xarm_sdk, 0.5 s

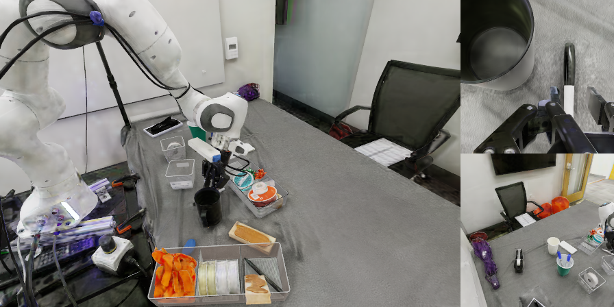R 430 -126 43, -45 -9 -89, -18 98 -1, 32. Camera 260 -731 621, 33 75 -57, 89 -44 -7
arm.set_servo_cartesian([430.5, -126.3, 43.1, -179.5, -27.0, -169.9])
arm.set_gripper_position(323)

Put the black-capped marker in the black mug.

arm.set_servo_cartesian([433.0, -124.1, 19.2, -179.9, -26.1, -170.0])
arm.set_gripper_position(322)
